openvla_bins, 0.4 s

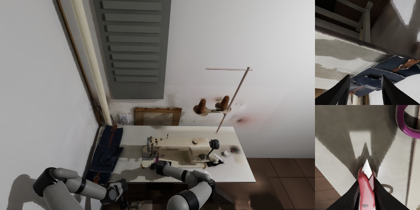R 73 499 1192, 18 72 67, 21 -69 69, 17. L -243 503 1020, -22 35 91, -90 28 -33, 41. Camera 1207, 3 -71 -71

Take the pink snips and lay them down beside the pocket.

117 116 103 127 117 121 1 128 128 128 128 128 129 120
